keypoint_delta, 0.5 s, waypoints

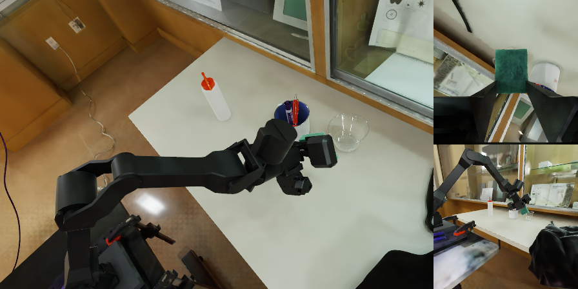R 33 558 351, 62 57 54, -79 48 39, 46. Camera 704, -28 78 56, 94 34 0

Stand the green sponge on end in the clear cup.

R590488553493501507510439539
